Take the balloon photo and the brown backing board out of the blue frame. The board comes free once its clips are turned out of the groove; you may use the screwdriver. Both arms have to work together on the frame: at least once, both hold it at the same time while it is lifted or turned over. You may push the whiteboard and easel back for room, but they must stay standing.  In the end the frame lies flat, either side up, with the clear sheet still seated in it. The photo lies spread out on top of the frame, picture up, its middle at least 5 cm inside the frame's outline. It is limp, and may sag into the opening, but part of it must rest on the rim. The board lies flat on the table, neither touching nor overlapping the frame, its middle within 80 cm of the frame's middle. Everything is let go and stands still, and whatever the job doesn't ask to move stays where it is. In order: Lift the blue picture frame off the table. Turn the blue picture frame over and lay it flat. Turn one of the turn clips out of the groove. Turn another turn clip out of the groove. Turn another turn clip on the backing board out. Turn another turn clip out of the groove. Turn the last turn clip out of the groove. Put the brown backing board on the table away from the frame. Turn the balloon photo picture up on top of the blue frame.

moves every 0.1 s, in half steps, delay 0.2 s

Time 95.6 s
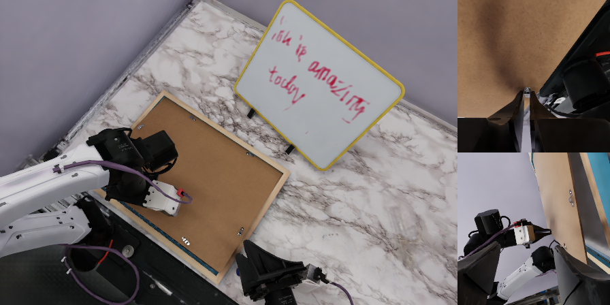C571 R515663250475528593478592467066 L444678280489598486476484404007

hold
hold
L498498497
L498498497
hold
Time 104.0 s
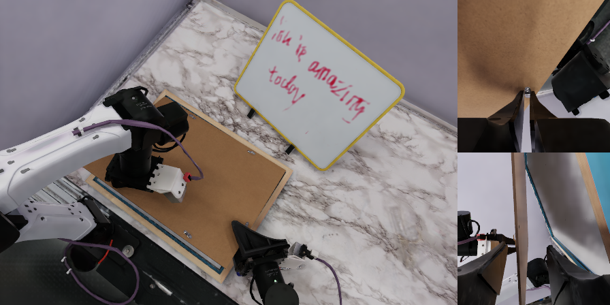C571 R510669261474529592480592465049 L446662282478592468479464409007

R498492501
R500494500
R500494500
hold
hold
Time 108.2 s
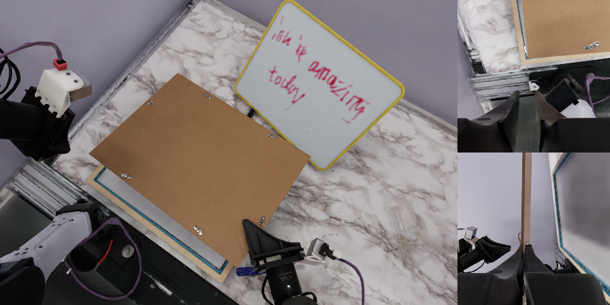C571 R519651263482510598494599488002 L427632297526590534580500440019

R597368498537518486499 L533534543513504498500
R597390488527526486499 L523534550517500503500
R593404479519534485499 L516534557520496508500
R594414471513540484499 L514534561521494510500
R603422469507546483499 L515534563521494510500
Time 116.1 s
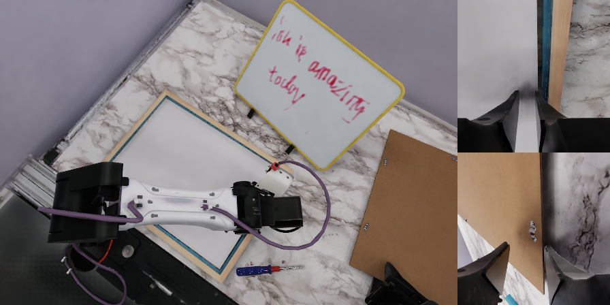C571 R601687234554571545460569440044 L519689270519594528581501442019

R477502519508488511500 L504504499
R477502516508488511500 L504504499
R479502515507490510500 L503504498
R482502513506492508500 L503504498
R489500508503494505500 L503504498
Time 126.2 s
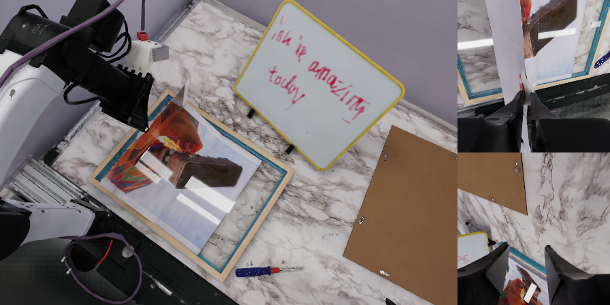C571 R586664218528586543453551428044 L463641311540591508579470447009

L399594585540504540492
L400596584538504534492
L406600582535506529492
L431624565523506518492
L448632558517508510492
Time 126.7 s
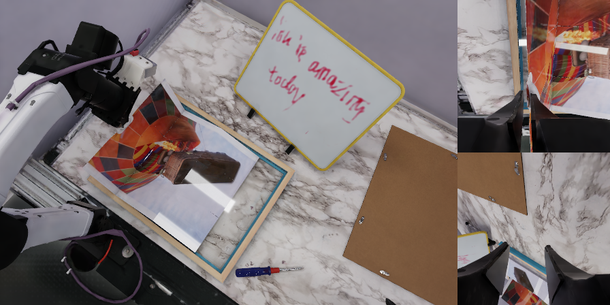C571 R586664218528586543453551428044 L444662323515595526583502444009

L472590547515506504492
L491554533513506501491
L506514525512506499500
L508494521512504499500
L507496510506502498500
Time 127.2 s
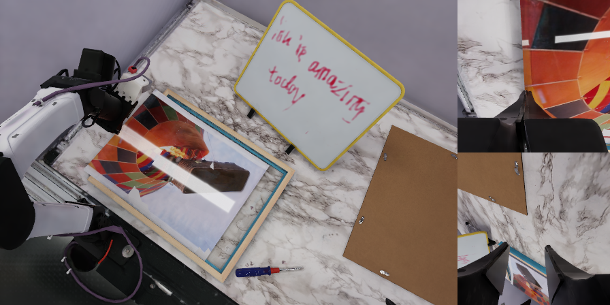C571 R586664218528586543453551428044 L435682329509595531581511443000

L500500500500500500500
L500500500
hold
hold
hold
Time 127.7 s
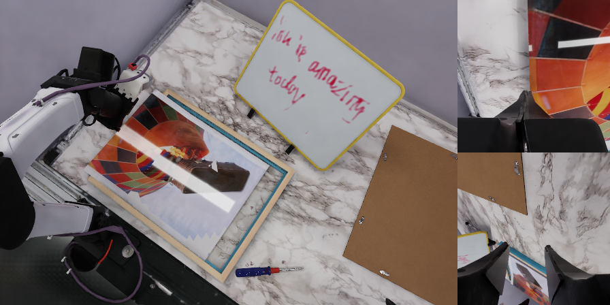C571 R586664218528586543453551428044 L435681331509594534581513443000

hold
L500480497500500500518
L500460497500500500518
L500420497500500500525
L501384502502500499510
L500370497502500499507
L498376487
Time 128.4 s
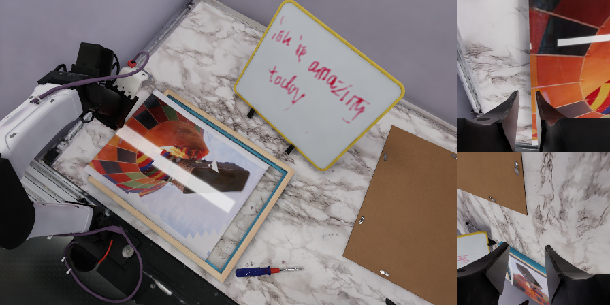C571 R586664218528586543453551428044 L435677332509594533581513443022

L496422473494500502500
L494460467491500501500
L495486469491500501500
L496488476
L497486485
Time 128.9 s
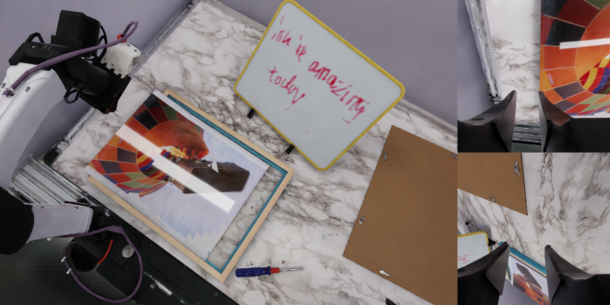C571 R586664218528586543453551428044 L435660334509593535581513443026

L498484490
L498484494
L500486497
L501490502
L500496503
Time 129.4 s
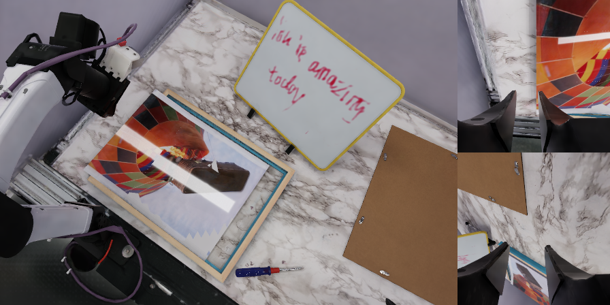C571 R586664218528586543453551428044 L435660331509594533581513442026

hold
hold
hold
hold
hold
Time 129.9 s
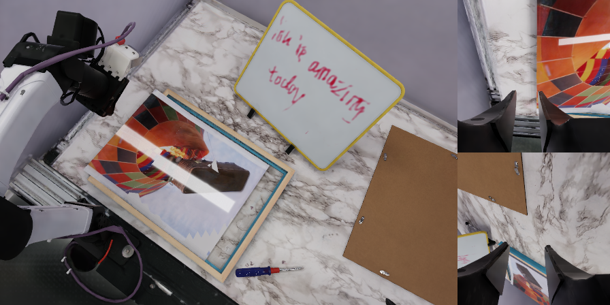C571 R586664218528586543453551428044 L435659331509594534581513442026

hold
hold
hold
hold
hold
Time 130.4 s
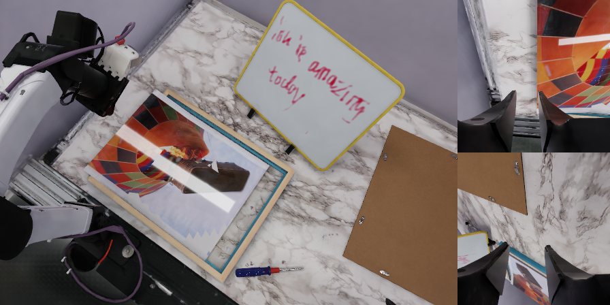C571 R586664218528586543453551428044 L435659331509594534581513442026

hold
hold
hold
hold
hold
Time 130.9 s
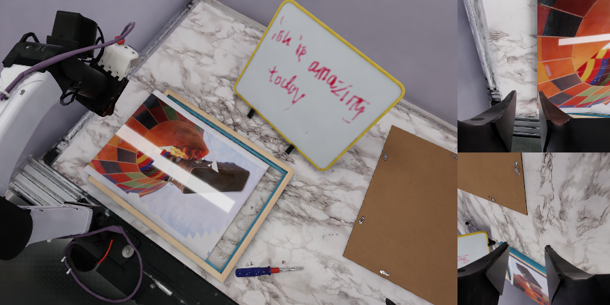C571 R586664218528586543453551428044 L435659331509594534581513442026

done
